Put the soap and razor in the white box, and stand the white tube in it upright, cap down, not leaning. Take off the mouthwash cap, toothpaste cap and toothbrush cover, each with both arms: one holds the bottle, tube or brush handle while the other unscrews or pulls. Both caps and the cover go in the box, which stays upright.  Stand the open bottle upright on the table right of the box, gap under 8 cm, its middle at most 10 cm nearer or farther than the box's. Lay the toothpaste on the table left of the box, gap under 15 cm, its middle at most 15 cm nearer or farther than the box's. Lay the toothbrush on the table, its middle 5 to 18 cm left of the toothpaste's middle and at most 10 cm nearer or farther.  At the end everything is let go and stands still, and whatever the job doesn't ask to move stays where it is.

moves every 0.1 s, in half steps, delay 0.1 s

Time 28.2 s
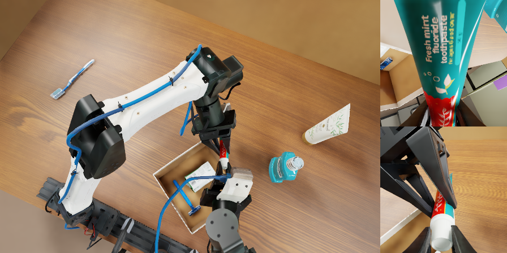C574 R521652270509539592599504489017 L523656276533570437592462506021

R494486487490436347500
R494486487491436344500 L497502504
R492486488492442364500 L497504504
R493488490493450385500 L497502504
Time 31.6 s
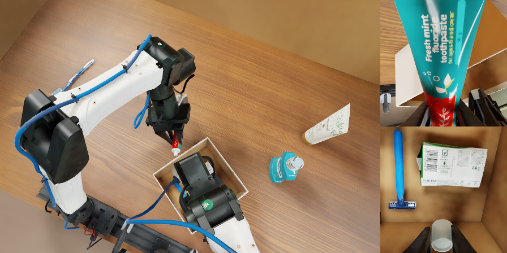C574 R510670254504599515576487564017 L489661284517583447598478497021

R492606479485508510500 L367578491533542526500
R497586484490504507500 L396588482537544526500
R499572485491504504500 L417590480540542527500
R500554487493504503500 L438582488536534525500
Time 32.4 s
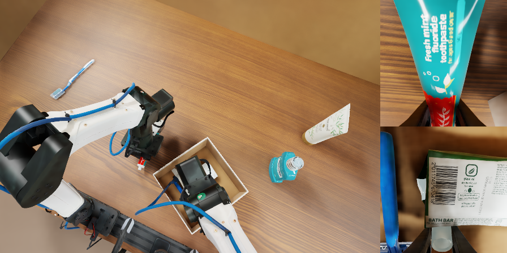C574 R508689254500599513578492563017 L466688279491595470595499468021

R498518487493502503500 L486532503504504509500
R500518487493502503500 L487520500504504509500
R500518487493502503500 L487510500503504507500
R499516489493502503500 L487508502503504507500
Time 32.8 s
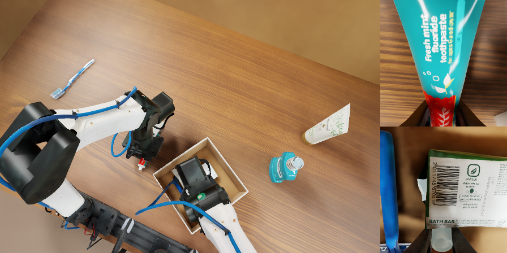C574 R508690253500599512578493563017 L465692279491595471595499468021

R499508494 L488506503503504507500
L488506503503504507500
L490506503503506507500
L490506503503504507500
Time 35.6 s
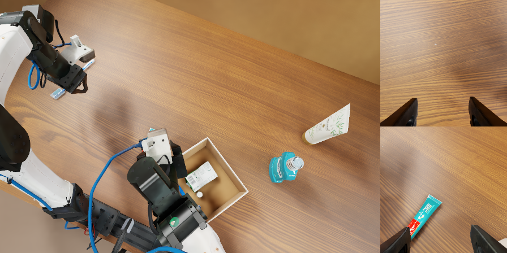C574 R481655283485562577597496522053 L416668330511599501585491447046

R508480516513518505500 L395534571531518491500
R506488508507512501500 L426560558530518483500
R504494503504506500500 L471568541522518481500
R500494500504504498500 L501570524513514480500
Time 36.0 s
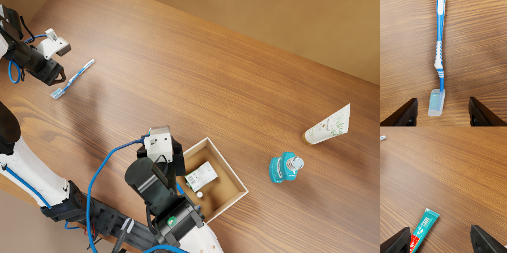C574 R482653286489557582599499514053 L397677343511598516582501442046

R500494500 L519540522510512484500
R500496500 L524512522511508490500
R497496499 L520494519510506493500
R497496499 L517490512507504492500
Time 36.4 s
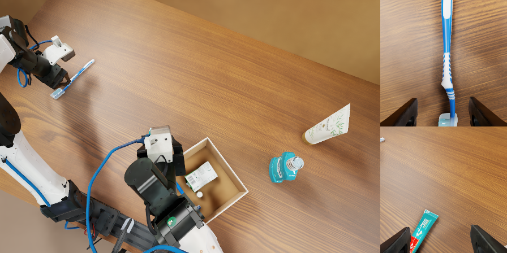C574 R482653286490556582599498513053 L396685346514597519579501438046

L517490507505504491500
L517490507505502491500
L517490507505502491500
L517490507505502491500
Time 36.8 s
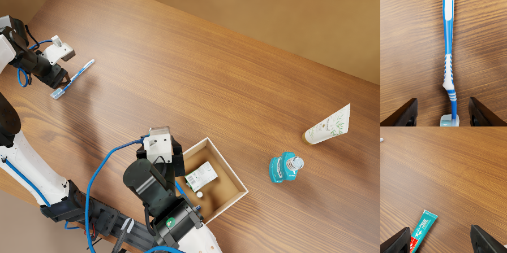C574 R482653286491555583599498512053 L397685346514597520578501438046

L514490506505502491500
R498496501 L509492505504502494500
L504492505
L501492502
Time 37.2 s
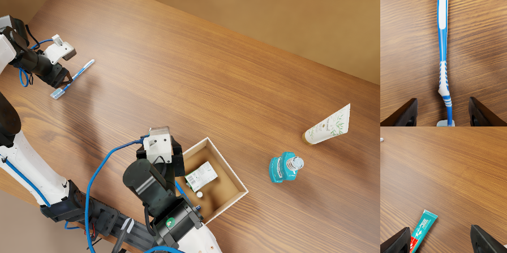C574 R482653285491556583599497512053 L398685347518596521578499437046

L498494501
L498494501
L496494502
L496494502
L496494502
L497494504
L497494504
L497494504
L497494504
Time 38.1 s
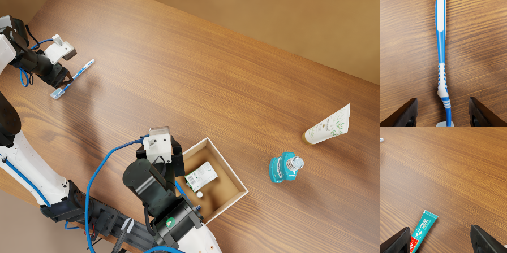C574 R482652286491555583599498512053 L399685347519596521578499437046

L497494504
L497494504
L497494504
L496496502
L498496501
hold
L507514505498502501500
L517528512
L522544509496504500500
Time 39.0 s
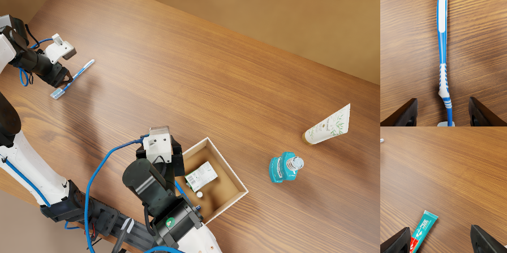C574 R482652286491555583599498512053 L399685347519596522577499437046

L523558507496504500500
L516560497490502498500
L514558487488500497500
L505552487488496499500
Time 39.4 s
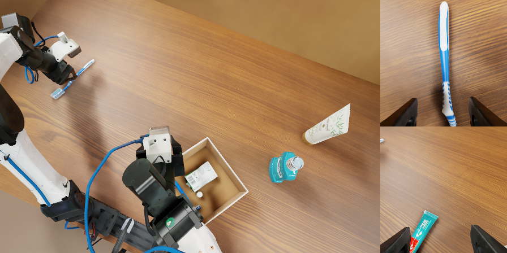C574 R482652286491555583599498512053 L401686351518595524575502434046

L497546493493496499500
L497546490492496497495
L499546485490496498495
L503544483489496496490
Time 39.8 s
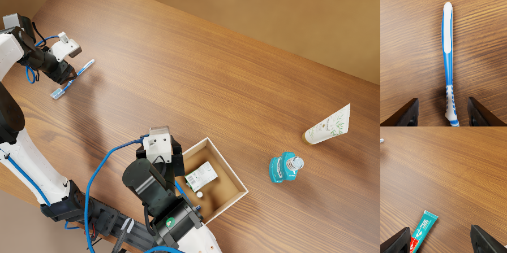C574 R482652286491555583599498512053 L401687352517595525576503435043

L503542483489496496490
L505542482489496496490
L506542484489498496490
L506538484490498498490
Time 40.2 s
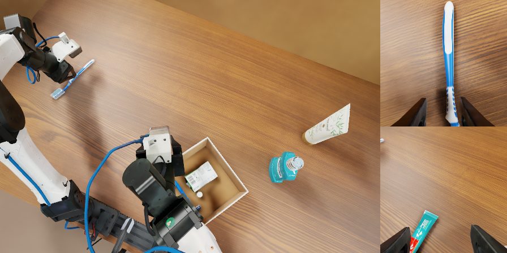C574 R482652286491555583599498513053 L401689352518595525576503435028

L505526487493498499490
L501512493496498500490
L498504496498500501491
L499502498500500500493
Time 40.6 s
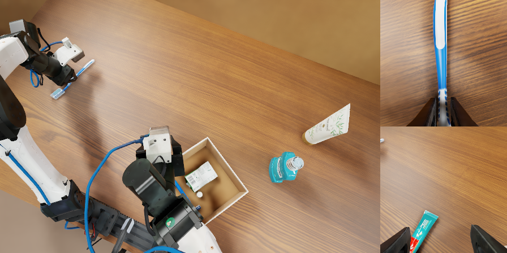C574 R482652286491555583599498513053 L401693350518596521577500436011

L500500500500500500495
L500500500500500500495
L500500500500500500495
L500500500500500500495
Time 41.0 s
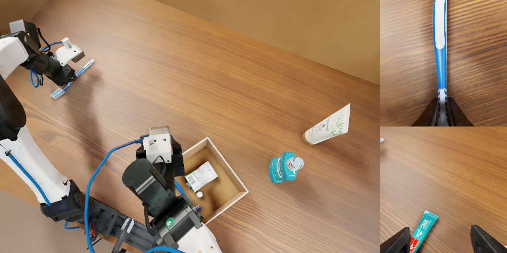C574 R482652286491555583599498513053 L401693350518596521577500436009

L497464508505500502505
L494428516508500503500
L522400494503488505500
L546374480499476512500
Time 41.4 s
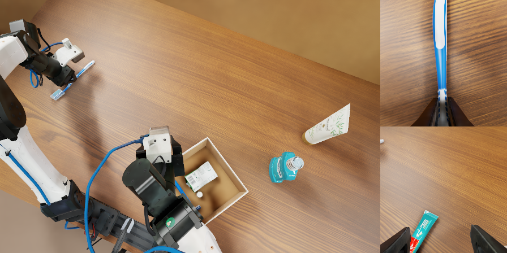C574 R482652286491555583599498513053 L402691348519597518577497437010

L586374458496462511500
L617396439493454508500
L632430429486446503500
L637450434482440500500
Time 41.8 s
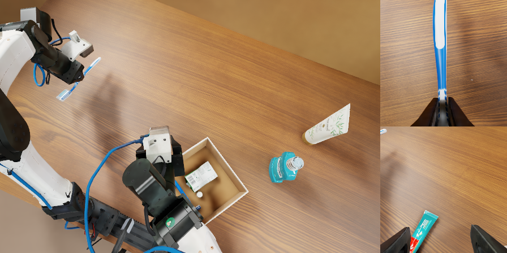C574 R482652286491555583599498513053 L418676340512598514585497447010

L642450458486436498500
L647444473488436499500
L647450469487434502500
L647456469487434504500
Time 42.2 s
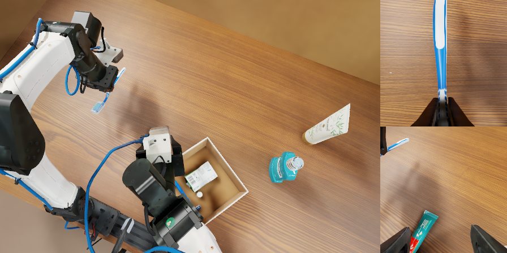C574 R482652286491555583599498513053 L444672329509600502595492469010

L637470453486434507500
L629476449486436511500
L605474451490442512500
L587472460496448511500
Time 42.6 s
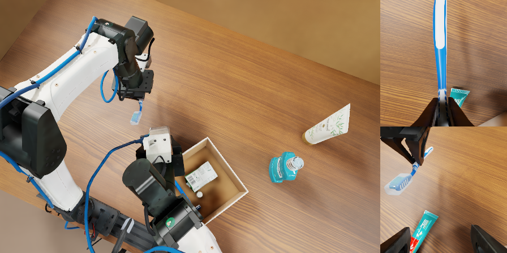C574 R482652286491555583599498513053 L468669319505600492600495494010

L558476468497456508500
L541482474498464505500
L521484488500476504500
L513484498503484501500
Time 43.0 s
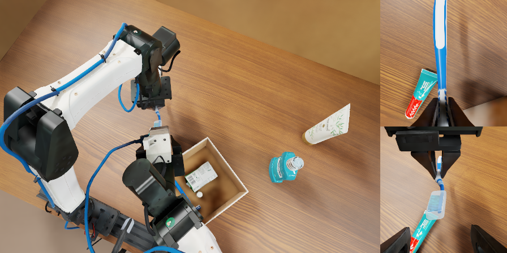C574 R482652286491555583599498513053 L477668312501599489599500513010

L507484505504492498500
L506484508
L507484505
L505484506
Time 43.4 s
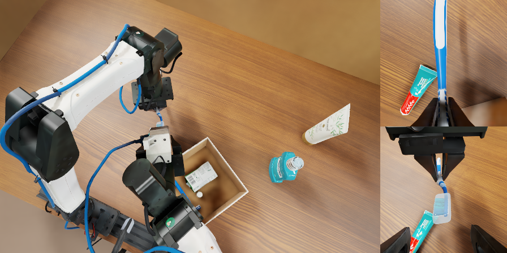C574 R482652286491555583599498513053 L478668311501599488598502518010

L505484506
L504488505
L503490501
L502494499
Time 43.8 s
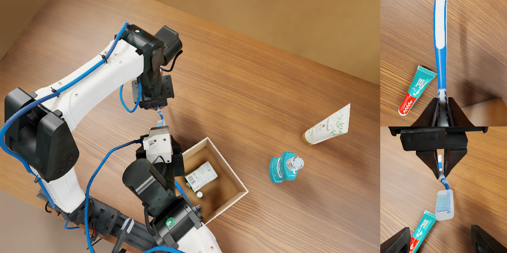C574 R482652286491555583599498513053 L478667312501599490598500518010

L502494499
L502494499
L500494500
L500496500
L500496500
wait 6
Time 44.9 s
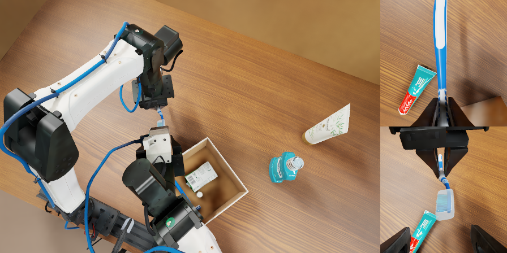C574 R482652286491555583599498513053 L478666312502599490598500518010

hold
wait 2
R500506522501500502500
R499510545502502504500
R496520555
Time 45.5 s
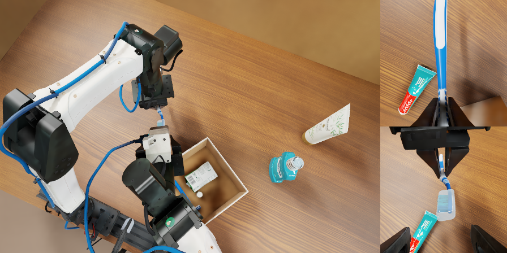C574 R481652287490555583599499513053 L478666312502600490598500518010

R501532557
R500532547
R500528540
R500526522
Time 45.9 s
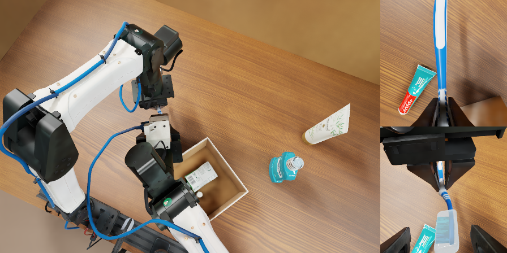C574 R481656295490555583599500512053 L478666312502600490598500518010

R499526507498496496500
R503522501498498496495
R504522500497498495495
R506522499497500495490
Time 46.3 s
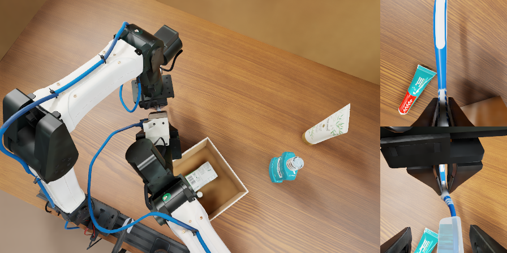C574 R480657296489554583599500513050 L478666312502600490598500518010

R506522499497500495490
R506522499498500496490
R506522499498500496490
R508522498496500495490
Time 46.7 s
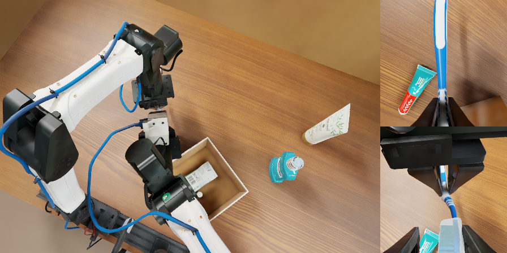C574 R480657297489554584599500513035 L478666312502600490598500518010

R507520497496500495490
R505518496496500497490
R501516493496498497490
R500512496497498499490
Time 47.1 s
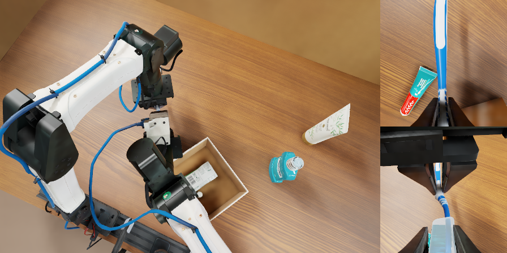C574 R481658297491554584599498512021 L478666312501600491598501518010

R500510496497498499490
R500510496497498499495
R500510496497498499495
R500508482497498499495
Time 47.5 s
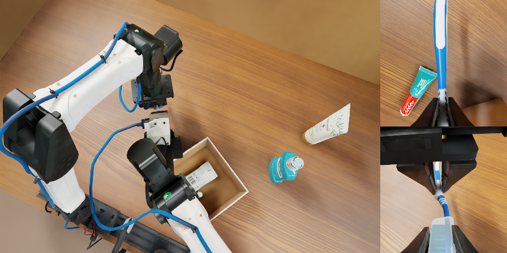C574 R481658297491554584599498512019 L478666312501600491598501518010

R501506470496498497505
R507500459
R504494449
R502486439 L496500506
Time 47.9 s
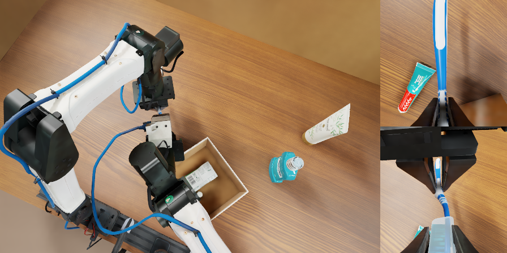C574 R482658295492554584599497512019 L479666310502599488599500517010

R499480434 L493500512504498505500
R497476448 L491500518507498505500
R498472468500500504500 L489502523510498506500
R496474482501500506500 L488502526510498506500
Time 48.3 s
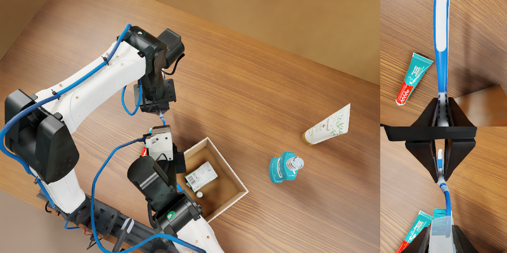C574 R483658288492555583599496512019 L480666308504599485599499517010

R496474487503500507500 L487502524510498506500
R497476488503502505500 L487502524510498506500
R495472494503502507500 L489500510503498505500
R495464498506502508500
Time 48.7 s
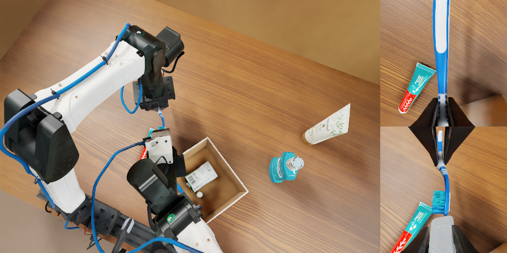C574 R483660285492559581599495514019 L479666311501600490599501517010

R496460502509504509500 L504500498
R496462502509504509500 L505502496
R497470504507504505500 L505504496
R500482504505502502500 L504504494
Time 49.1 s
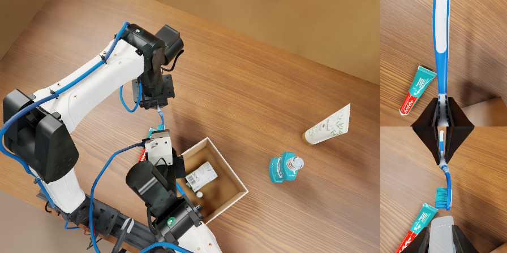C574 R482657284490557581599498514019 L478666312501600492598501517010

R503486505 L504504494
R503488505 L502504495
R501488506 L502504495
R500492504 L502504495
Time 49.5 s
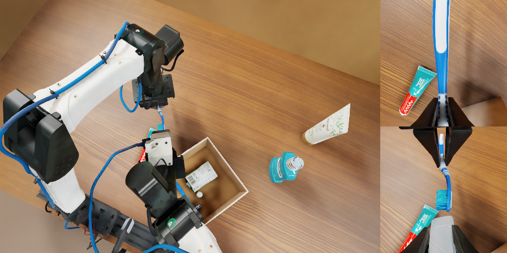C574 R482656284490556582599498513019 L478666312501600491598501518010

R500492504 L503504496
R498492505 L501504497
R497494504
R497494504
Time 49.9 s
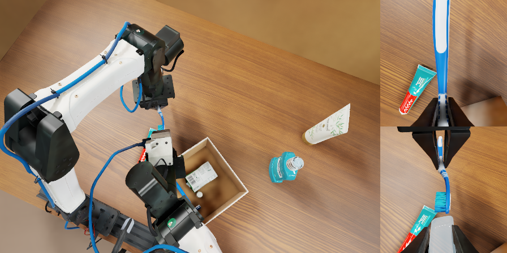C574 R482656285490556582599498513019 L479666312501600490598501518010

R499496503
hold
hold
hold
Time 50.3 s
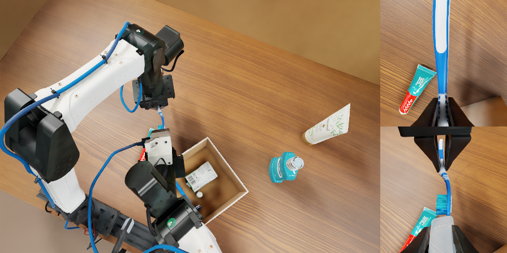C574 R482655285490556583599498513019 L479666312501600490598501518010

hold
R500496504493506508500 L474504497506504499500
R498492510484510517500 L449508496511508499500
R504502503467522527500 L408522485520524499500
R511518495450532535500 L386522480531540496500
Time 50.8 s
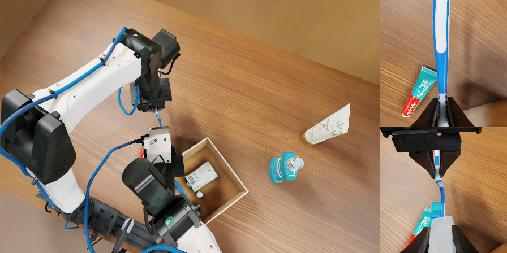C574 R482653285491559580599500511019 L475669311501600491599500517010

R516526479440542542500 L377530471539554499500
R513528472438548546500 L379538465541564502500
R512524461436552547500 L395550462541568507500
R511524455433554546500 L411556463537568508500
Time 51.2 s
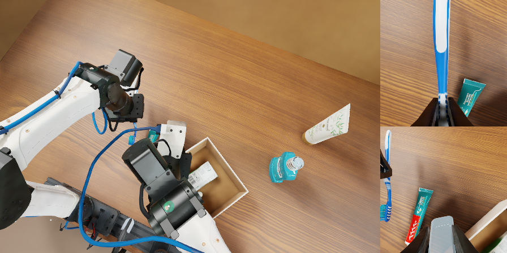C574 R488652281497580560598513488019 L458675307508599511600493495010

R509530449430552543500 L439560470529558510500
R504534449427550542500 L460564477522546509500
R499540447423546542500 L477564485512532507500
R495542444423544542500 L484560486503520507500
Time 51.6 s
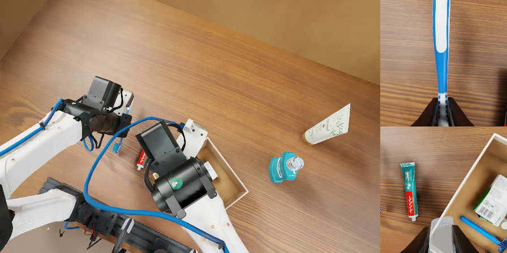C574 R493653272493596526586519453019 L449687304512596526595497468010

R494544441423544542500 L490544489501512506500
R492544437422546540500 L492536488500506504500
R495554429420546532500 L491526486500504504500
R497562421419546526500 L490520485498504505500
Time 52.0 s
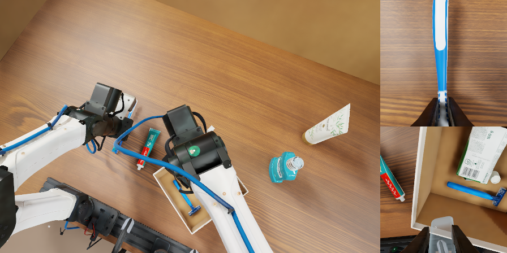C574 R496658266482598497573511432019 L449691305512595527594498465010

R491568427429544523500 L489516483498504505500
R485574427436540520500 L490516485497504504500
R472588433452528515500 L490516485497504504500
R463600442465516510500 L490516485497504504500
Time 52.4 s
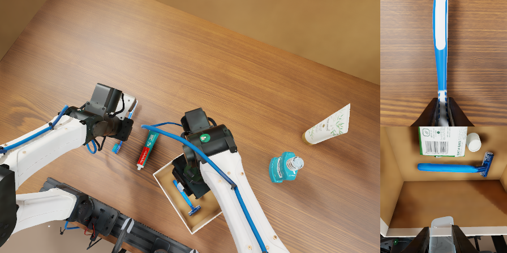C574 R496666257469592474558497419019 L449691305512595527593498464010

R471602450473510504500 L491512486
R480600450474506501500 L494506492
R491586458478506500500 L495502498
R498576459479506499500
